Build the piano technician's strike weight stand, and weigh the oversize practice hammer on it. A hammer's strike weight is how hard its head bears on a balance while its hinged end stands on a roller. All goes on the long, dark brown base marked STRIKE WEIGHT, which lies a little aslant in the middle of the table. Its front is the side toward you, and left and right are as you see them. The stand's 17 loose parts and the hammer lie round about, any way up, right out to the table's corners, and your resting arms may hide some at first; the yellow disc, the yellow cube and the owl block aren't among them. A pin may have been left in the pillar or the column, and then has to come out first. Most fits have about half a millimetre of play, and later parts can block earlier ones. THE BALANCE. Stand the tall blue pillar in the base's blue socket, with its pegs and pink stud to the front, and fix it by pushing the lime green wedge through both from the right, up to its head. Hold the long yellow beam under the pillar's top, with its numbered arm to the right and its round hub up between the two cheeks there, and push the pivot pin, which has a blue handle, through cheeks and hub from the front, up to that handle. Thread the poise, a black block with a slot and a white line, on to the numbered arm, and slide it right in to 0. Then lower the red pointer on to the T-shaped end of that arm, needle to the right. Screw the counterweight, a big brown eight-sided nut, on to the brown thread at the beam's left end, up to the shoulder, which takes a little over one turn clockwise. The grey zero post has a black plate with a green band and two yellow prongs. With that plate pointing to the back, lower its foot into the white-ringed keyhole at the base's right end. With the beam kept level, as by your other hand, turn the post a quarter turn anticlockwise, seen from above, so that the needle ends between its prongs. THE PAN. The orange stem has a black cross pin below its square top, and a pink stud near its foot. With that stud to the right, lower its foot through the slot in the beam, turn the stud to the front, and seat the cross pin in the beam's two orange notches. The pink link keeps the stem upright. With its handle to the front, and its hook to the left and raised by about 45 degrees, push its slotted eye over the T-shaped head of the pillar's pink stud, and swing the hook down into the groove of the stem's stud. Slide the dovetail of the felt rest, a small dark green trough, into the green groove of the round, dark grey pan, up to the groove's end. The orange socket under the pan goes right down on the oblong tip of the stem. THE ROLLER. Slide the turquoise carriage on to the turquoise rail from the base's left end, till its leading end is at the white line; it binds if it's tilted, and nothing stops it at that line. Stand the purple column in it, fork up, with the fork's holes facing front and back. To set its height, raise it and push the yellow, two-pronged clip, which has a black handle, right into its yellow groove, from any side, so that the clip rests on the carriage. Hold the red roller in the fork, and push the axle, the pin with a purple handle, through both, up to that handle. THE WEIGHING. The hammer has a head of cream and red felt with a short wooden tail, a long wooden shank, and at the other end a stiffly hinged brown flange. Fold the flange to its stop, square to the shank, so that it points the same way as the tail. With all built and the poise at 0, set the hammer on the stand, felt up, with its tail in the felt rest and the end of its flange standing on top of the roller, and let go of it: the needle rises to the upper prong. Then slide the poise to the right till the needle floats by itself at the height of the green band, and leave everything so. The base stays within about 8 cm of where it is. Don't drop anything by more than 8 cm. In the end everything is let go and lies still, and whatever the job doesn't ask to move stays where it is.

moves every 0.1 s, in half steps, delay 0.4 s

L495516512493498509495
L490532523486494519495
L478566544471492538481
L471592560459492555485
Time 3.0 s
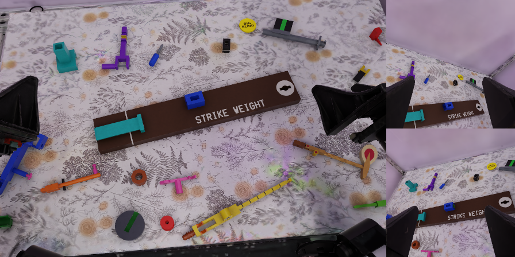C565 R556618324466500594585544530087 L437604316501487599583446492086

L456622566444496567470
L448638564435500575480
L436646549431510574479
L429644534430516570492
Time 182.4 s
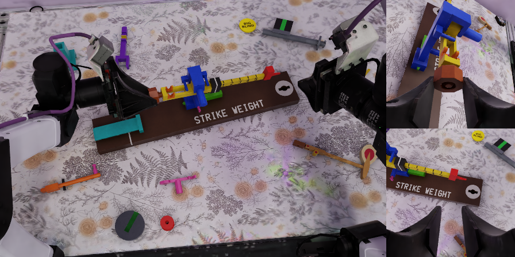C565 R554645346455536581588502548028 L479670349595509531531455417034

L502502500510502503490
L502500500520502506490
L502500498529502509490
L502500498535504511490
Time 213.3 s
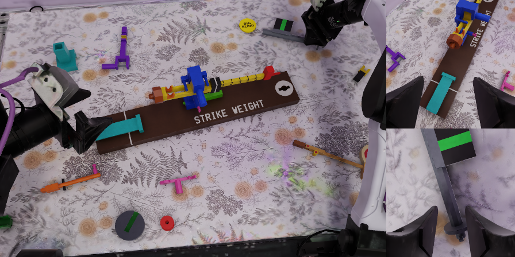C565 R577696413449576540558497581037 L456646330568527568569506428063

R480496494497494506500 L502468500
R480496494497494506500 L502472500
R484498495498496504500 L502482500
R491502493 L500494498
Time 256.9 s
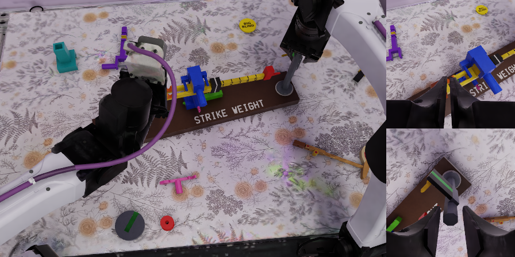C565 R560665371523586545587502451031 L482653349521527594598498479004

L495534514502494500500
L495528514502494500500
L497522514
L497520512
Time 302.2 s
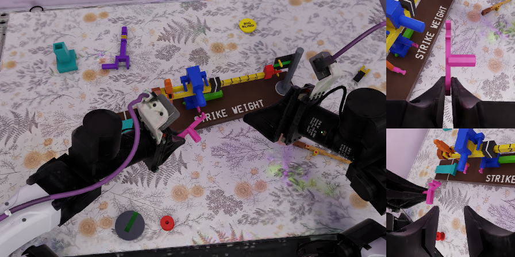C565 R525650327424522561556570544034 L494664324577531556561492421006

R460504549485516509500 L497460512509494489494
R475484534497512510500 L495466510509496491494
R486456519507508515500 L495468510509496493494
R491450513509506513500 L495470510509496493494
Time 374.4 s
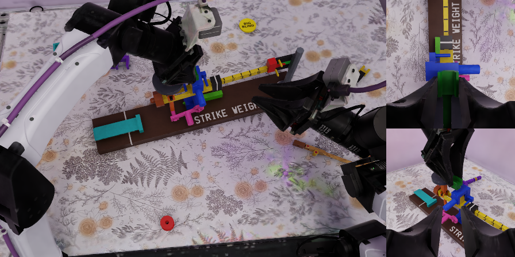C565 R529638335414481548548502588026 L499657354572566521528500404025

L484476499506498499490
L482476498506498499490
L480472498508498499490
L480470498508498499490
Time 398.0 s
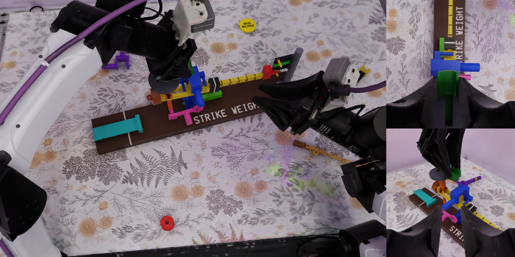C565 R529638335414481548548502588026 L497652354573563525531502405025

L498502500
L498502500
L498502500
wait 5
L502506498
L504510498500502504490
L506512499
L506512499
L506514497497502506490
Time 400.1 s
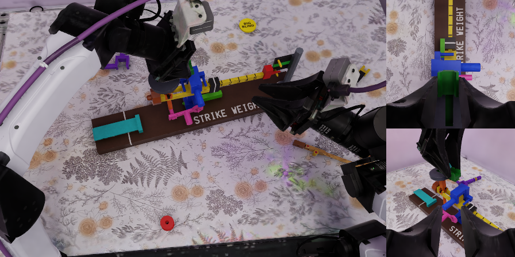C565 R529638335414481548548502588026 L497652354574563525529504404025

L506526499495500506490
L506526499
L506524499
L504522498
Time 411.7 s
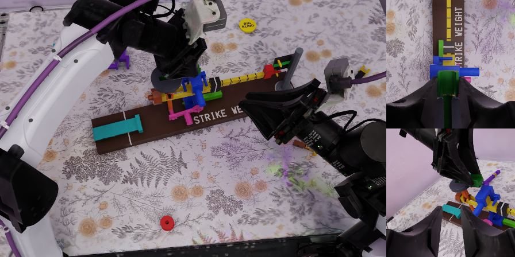C565 R521636329425478563549547574026 L500652355571567523529503404025

R441512513445552584500
R439508529455558584500
R438498543462562589500
R454484566477554576500
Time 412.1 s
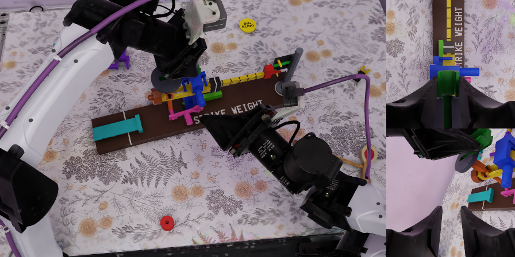C565 R505651326437495577539584537026 L500652355571567523529503404025

R471478582487544563500
R489464575496528546500
R496460566499518532500
R499466538500510520500
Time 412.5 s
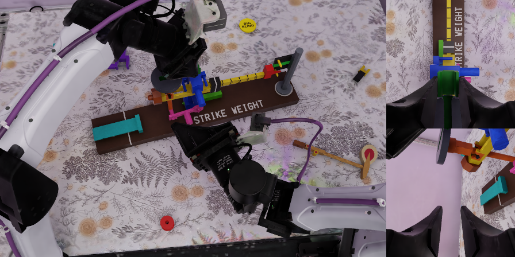C565 R491662327457502590521597508026 L500652355571567523529503404025

R496476518501504514500
R495486508501502508500
R495490506501502506500
R497492506
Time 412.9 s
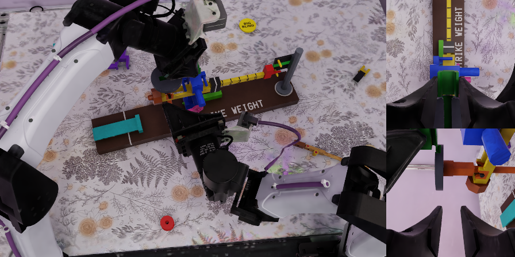C565 R487661337470499595503600502026 L500652355571567523529503404025

R497490506
R497490506
R500490504
R500494504
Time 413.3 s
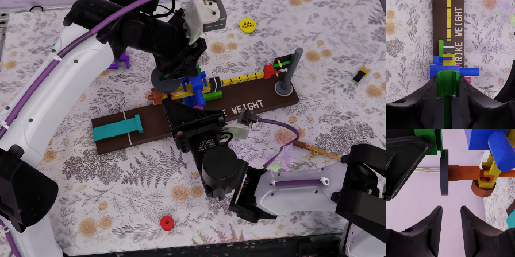C565 R487660338471498596501600502026 L500652355571567523529503404025

hold
hold
hold
hold
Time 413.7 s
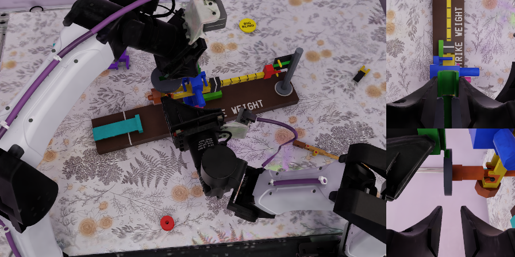C565 R486659338471497596499600503026 L500652355571567523529503404025

hold
R497502506
R495500514
R492500519
R490500519
R489502511
R487504509498492498500
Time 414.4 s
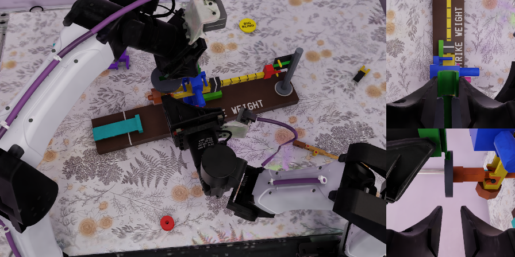C565 R487659339472497596498600503026 L500652355571567523529503404025

R487504509498492498500
R485506507498492498500
R486510501498492496500
R486512495499492494500
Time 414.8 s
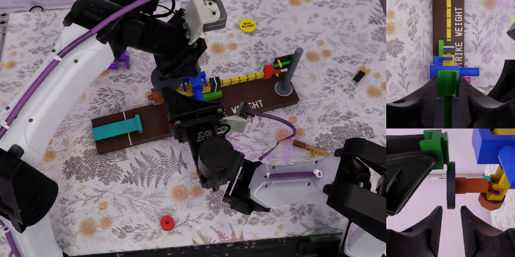C565 R487658343475496597497600503026 L500652355571567523529503404025

R489510493499492494500
R489508493498492496500
R489508493498492496474
R491508493498494496474
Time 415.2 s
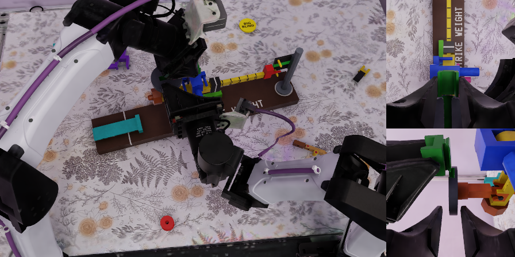C565 R486657345475496597496600503026 L500652355571567523529503404025

R494508495498496496484
R496506496498496496491
R496506496500496498491
R496502496500496498491
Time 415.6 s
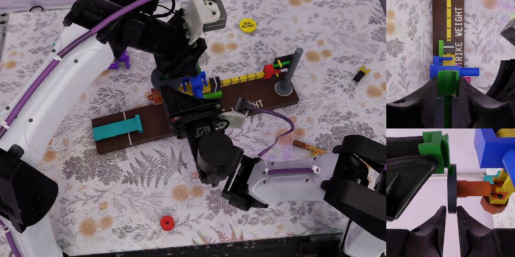C565 R486658344473496596497600503013 L500652355571567523529503404025

R496504496
R498510496
R498510498
R498508498
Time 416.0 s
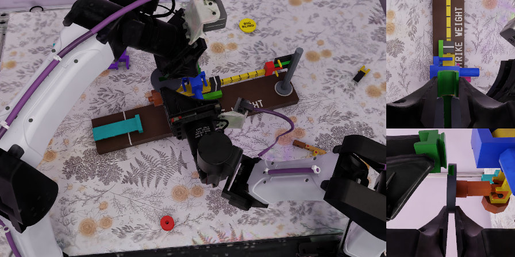C565 R485658344472497596498600503010 L500652355571567523529503404025

R498508498
R498506496
R498506496
R500506496
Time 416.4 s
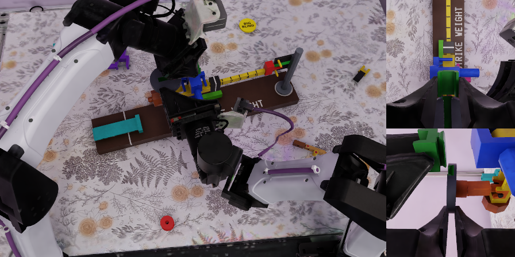C565 R485659344472497596498600503010 L500652355571567523529503404025

R500506496
R500506496
R500506496
R500506496
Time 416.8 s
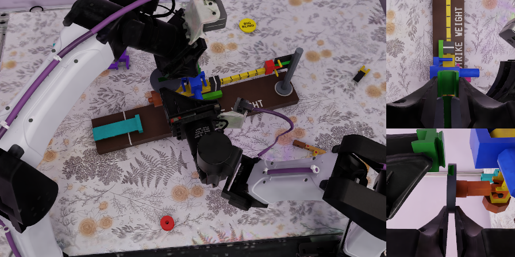C565 R485659344472497596498600503010 L500652355571567523529503404025

R500506498
R500504498
R500504500
hold
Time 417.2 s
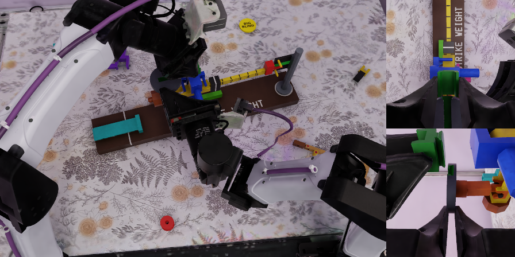C565 R485659344472496596497600503010 L500652355571567523529503404025

hold
hold
hold
L498504502498498502490
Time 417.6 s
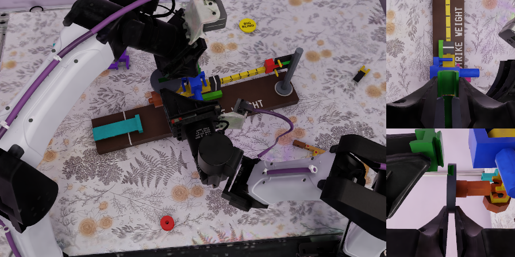C565 R485659344472496596497600503010 L500652355571567523529503404025

L496508504496496502490
L494510503494496503490
L490514503492494503490
L490518503490494505490
L488522503488494505490
L490522501488494505490
L488520499488494505490
L486518497490494505490
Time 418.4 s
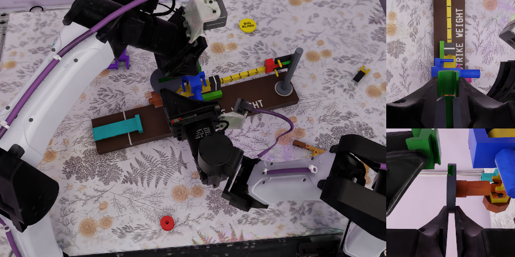C565 R485659344471496596498600503010 L501651355571566524529503404025

L484514497492494503490
L486514499494494503490
L486514499494494503490
L486514499494496503490
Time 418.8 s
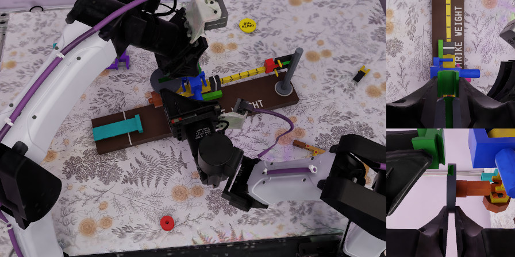C565 R485659344471496596498600503010 L501652355570568522529501404025

L486514499494494503490
L486514499494494503490
L486512499494496503490
L488512497494496503490
L492512497494498503490
L496510496
L498510498
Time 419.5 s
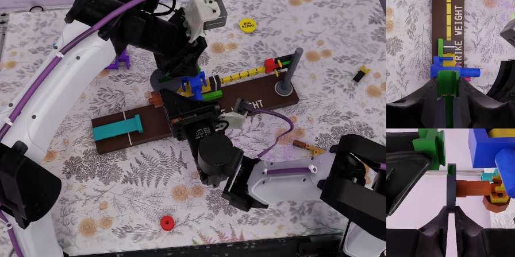C565 R485659344471497596498600503010 L500652355570568522530500405025

L500508500
L500506502
L500506502
L500506502
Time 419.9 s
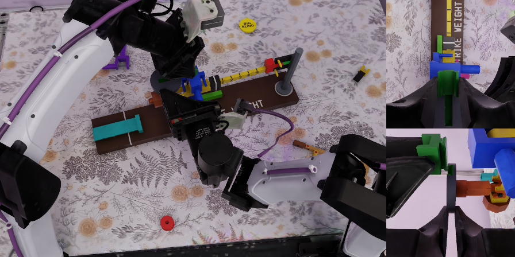C565 R485659344471497596498600503010 L499653355569569522531499405025

L500504502
hold
hold
hold
hold
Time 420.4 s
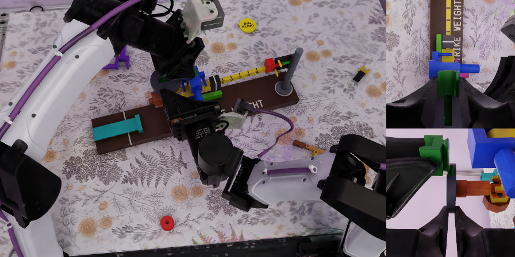C565 R485659344471497596498600503010 L499654355569569521531498405025

L500500500
L498502500
L496502500
L494502499502500498490
L494500499
L494496499
L492488497
L490484497506500497490
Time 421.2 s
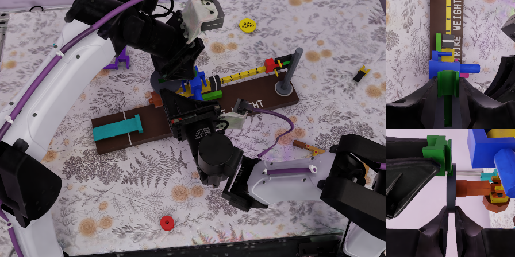C565 R485659344471497596498600503010 L498655354568570521531497405025

L488482495506500497490
L486478495506500497490
L486474495506500497490
L487470493506500499490
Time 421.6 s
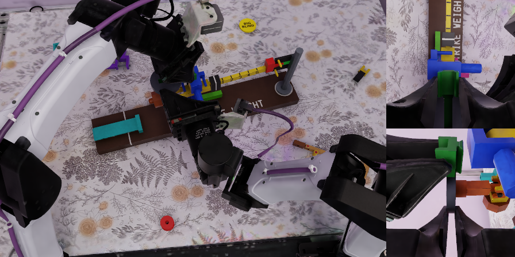C565 R485660344471497596498600503010 L498657354568570520532496405025

L487470493506500499490
L487470493506500499490
L487470493506500499490
L487472493506500499490
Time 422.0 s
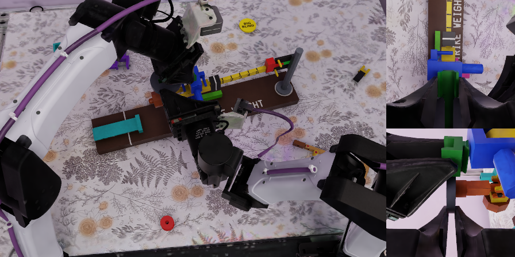C565 R485660344471497596498600503010 L498659355568570520532496405025

L489474493506500499490
R502504500 L491480493
R502510502496502496491 L490486495
R502514502496504496491 L492490495
R504514504496504496491 L492490495
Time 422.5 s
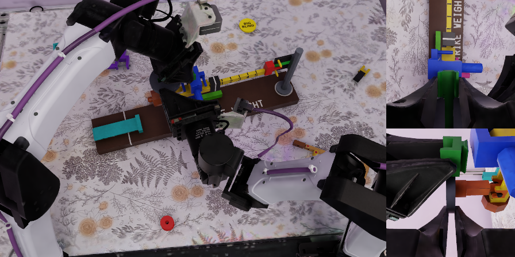C565 R485658344471495595496600504010 L498657355569570521531497405025

R504512502496504496491 L492492495
R504510504496504496491 L492492497
R502510502 L492492497
R502510502 L492492497
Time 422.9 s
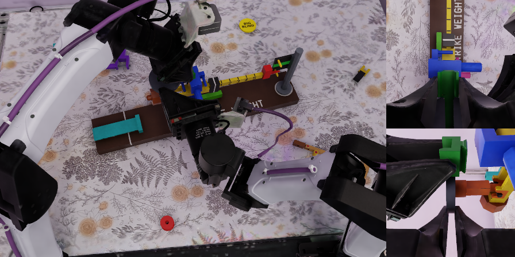C565 R485658344470494595496600505010 L498656354569569521531499405025

R504510502 L492494495
R504510502 L492494495
R504510502 L492494495
R502510500 L492494497
R502510500 L492494495
R502510500 L492494495
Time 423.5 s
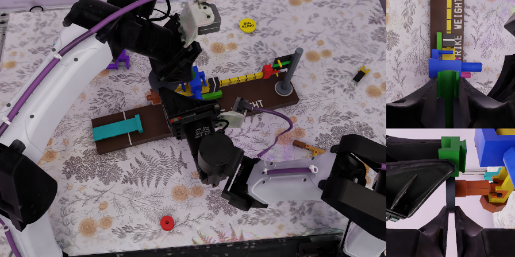C565 R485658344471495596497600504010 L498656354569569521531499405025

R502508502 L492494495
R502508502 L492492497
R502508500 L492492497
R502506500 L492492497
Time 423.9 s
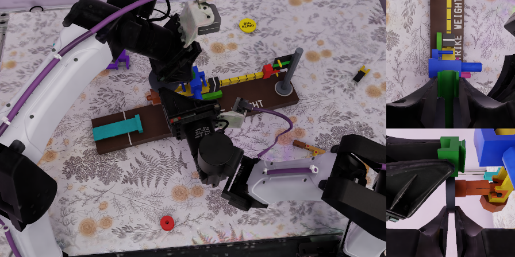C565 R485658344471495596497600504010 L498656354569569521530499405025

R502506500 L492492497
R502506500 L492492497
R502506500 L492492497
R502504500 L492492497
R502504500 L492492497
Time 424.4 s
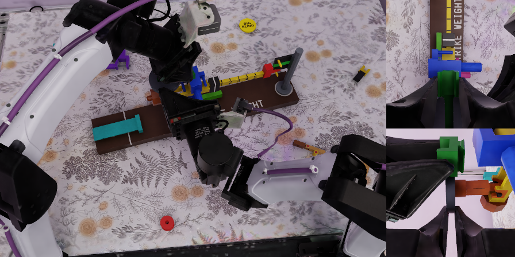C565 R485658344471496596497600503010 L498656354569569521530499405025

R502504500 L492492497
L492492497
L492492497
L492492497
L492492497
L498492496
L506490497
L510488499
L514488499
L518486502
L522484504
L524484506502498500490
R496490500 L528492506504500500490
R496492500 L530492507
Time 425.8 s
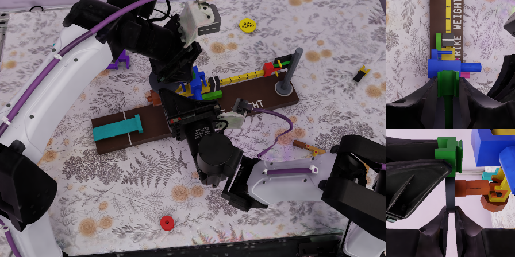C565 R485659344471496596497600503010 L498656354570569521530499405025

R496492500 L530490507
R496490500 L525490508504500498490
R498492500 L521490508
R498492500 L517492508
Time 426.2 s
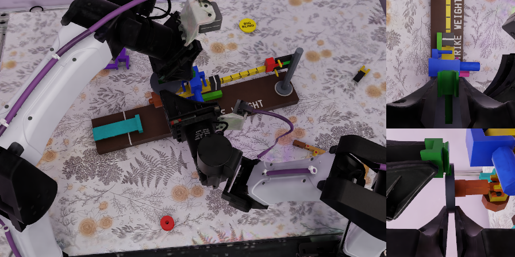C565 R485660344472497596499600502010 L498654354569569522531500405025

R498492500 L515492507
R498492500 L515492507
R498492500 L515492507
R498492500 L515492507
R498492500 L515492507
R498492500 L515492507
R498492500 L515492507
R498492500 L515492507
R498494502 L515492507
R498494502 L515492507
L513494507
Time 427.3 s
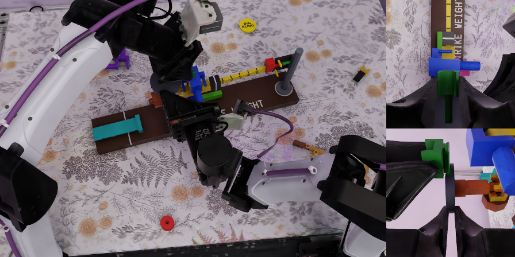C565 R485660344472497596498600502010 L497654354568570522531500405025

L513496509
L511500509
L511500509
L511500507
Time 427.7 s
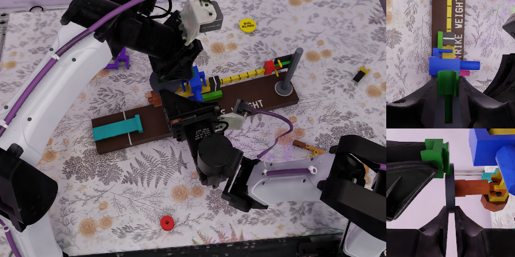C565 R485659344472496596497600503010 L497653354568570523532500405025

L511500507
L509502507
L509500507
L505502506
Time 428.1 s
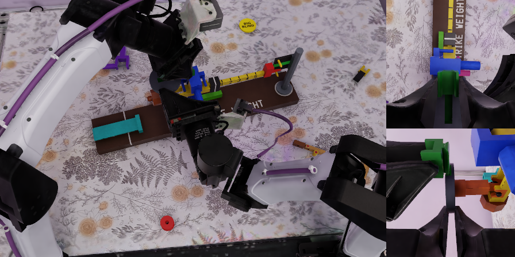C565 R485659344472496596497600503010 L497653354567570524533501405025

R498492496 L499518494
R498490496 L495528488492502505490
R498492498 L493528485490500505490
R498494498 L493528487490500505490
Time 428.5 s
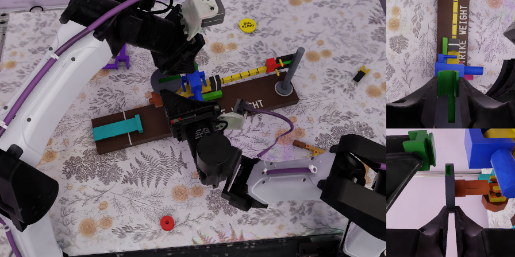C565 R485660344472498596499600502010 L499650357570567527532504405025

R498492498 L491530485492500505490
R498494498 L491528487492500505490
R498494498 L493522489
R498494498 L495506494
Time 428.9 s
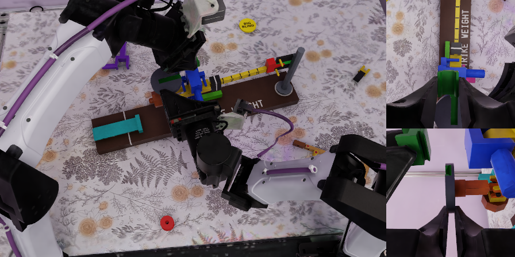C565 R485660344472498596499600502010 L500649357570566527532505405025

R500494498 L494506495500502500490
R500494500 L494506495
R500494500 L494502497
R500494500 L494498499
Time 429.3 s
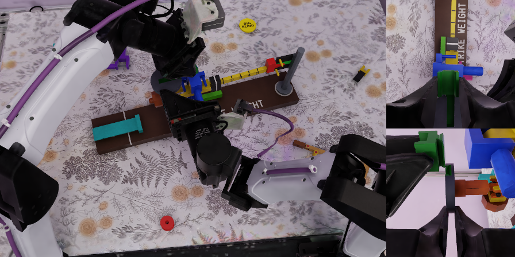C565 R485660344472498596499600502010 L499653356569568524532502405025

R500494498 L496492502506500499490
R500494500 L496488502508500499490
R500494498 L496484502508500499490
R500494500 L496482504508500499490
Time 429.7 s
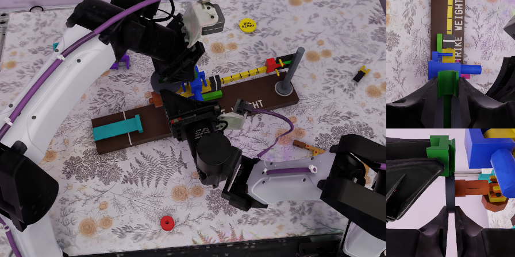C565 R485660344472498596499600502010 L499656354569569522531499405025

R500494500 L494480501508500499490
R500496500 L494480501508500499490
R500496500 L496482502506500499490
R500496498 L498488502
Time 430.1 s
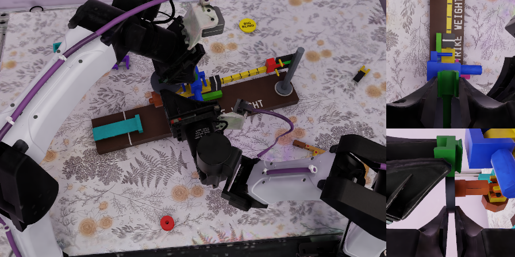C565 R485660344472498596499600502010 L499657354568569522531499405025

R500496500 L498496502
R500496500
hold
hold
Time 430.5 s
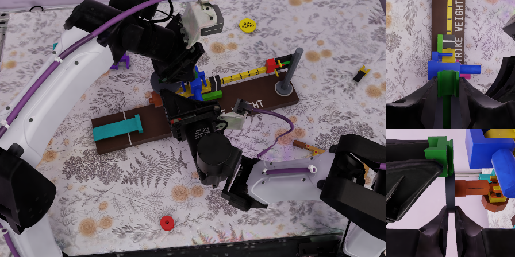C565 R485660344472498596499600502010 L499655354569568524531501405025

hold
hold
hold
hold
